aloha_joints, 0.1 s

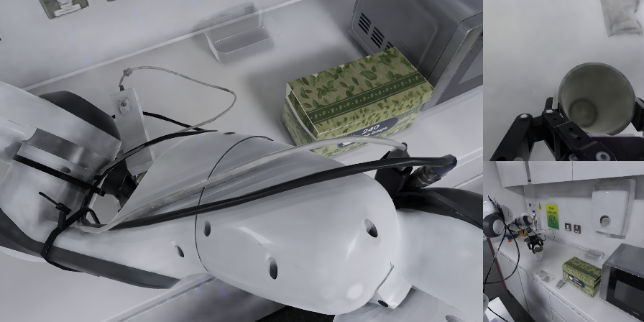R joints 24 22 10 -93 -23 98 -45, 545 241 103, -4 -44 -90, -100 8 0, 71. Camera 178 233 785, 46 -20 -86, -40 -92 0
[0.417, 0.391, 0.169, -1.625, -0.402, 1.706, -0.790, 0.80]

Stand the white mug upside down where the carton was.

[0.294, 0.218, 0.184, -1.835, -0.200, 1.931, -0.978, 0.34]
